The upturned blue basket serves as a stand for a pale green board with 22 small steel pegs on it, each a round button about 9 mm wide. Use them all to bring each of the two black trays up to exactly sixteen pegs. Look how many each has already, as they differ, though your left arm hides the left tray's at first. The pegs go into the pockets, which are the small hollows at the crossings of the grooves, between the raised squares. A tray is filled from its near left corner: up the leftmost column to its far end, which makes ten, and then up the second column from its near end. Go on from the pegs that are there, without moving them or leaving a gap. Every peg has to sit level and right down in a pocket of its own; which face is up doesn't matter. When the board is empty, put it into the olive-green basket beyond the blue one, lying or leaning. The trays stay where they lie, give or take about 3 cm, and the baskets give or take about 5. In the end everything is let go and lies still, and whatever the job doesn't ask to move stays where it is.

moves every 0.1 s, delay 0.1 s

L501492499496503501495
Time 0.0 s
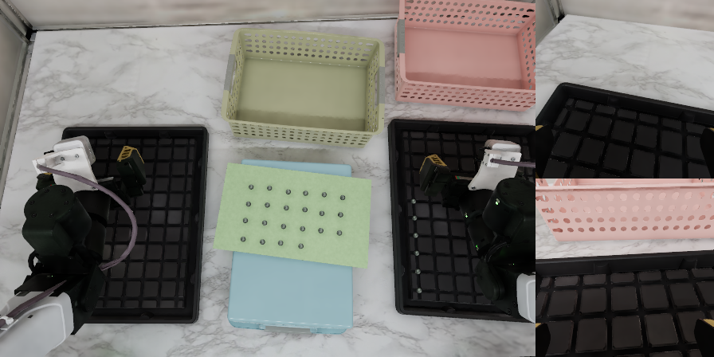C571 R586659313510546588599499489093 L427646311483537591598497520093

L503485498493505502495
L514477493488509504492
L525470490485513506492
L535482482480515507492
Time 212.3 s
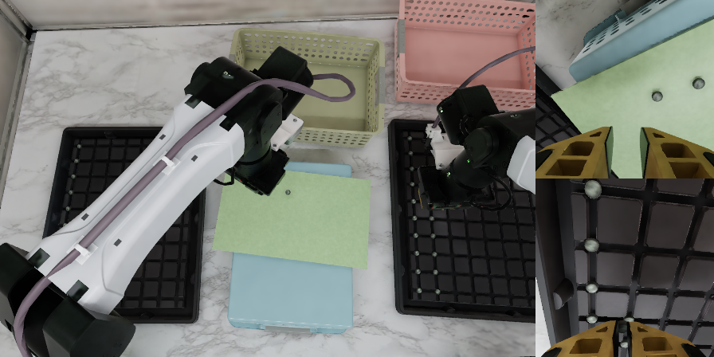C571 R572664293501600495600499504007 L495644298501600502582501443018

R503501509504506501500 L513508499498504501500
R503499506503505501500 L508506498498503501500
R502499506503505501500 L506507496498503501500
R502501505502505501500 L506508496498504501500
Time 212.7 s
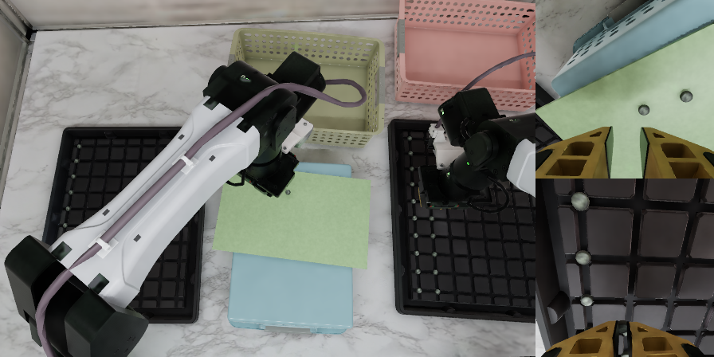C571 R573666295501600498600499500007 L497646299501600502581501442018

R503502505502505501500 L508511496498504501500
R503502505502505501500 L508513496498505501500
R502501505501504501500 L507513497498504501500
R501499505 L506513498498504501500
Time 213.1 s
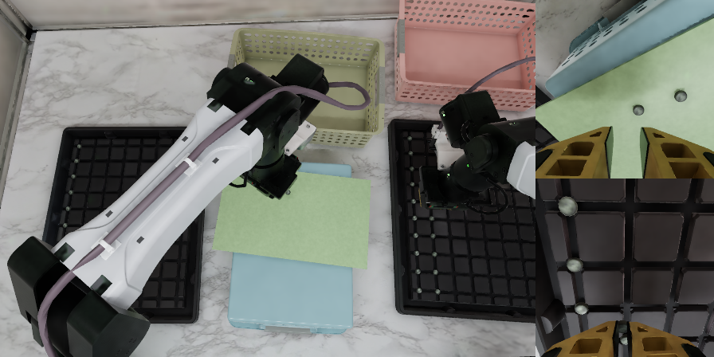C571 R574667295501600498600499497007 L498646298500600502580501440018

R501498504 L505512498498503501500
R501497504 L505512498498503501500
R500497504 L505511498498503501500
R500497504 L505511498498503501500
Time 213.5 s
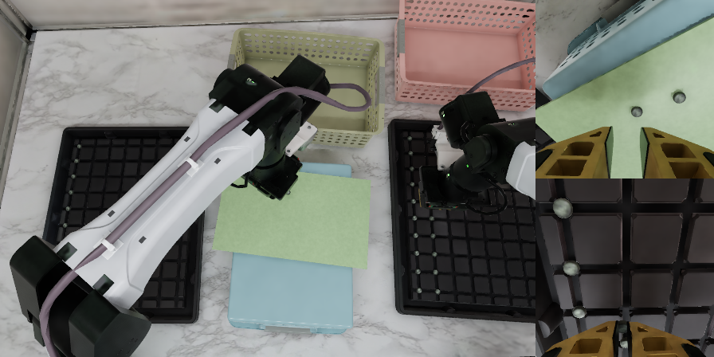C571 R574668295501600498600499496007 L498647298500600501580501440018

R500497504 L504510499
R499497504 L502506499
R499497504
R498496504
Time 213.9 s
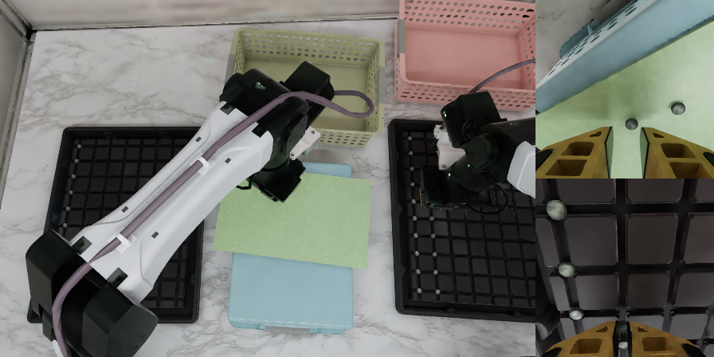C571 R574668295501600498600499495007 L499650298499600500578501438018

R499496504
R499497502
hold
hold
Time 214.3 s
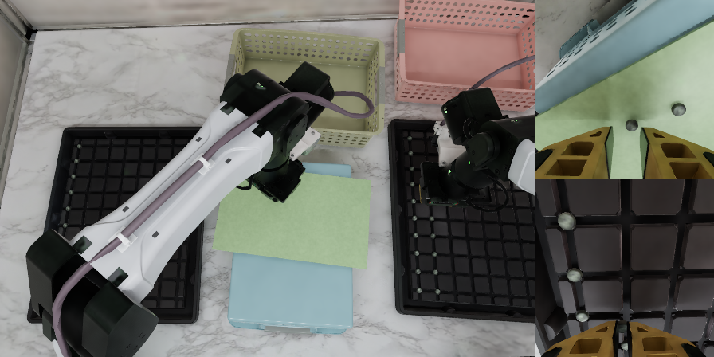C571 R574667296500600500600500495007 L499650298499600500578501438018

hold
R501500498
hold
L500498500
L500498500
R501501498 L500500499
R501502499 L500501498
R501503499 L501502498
R501504499 L502501498
R501505499 L502500499
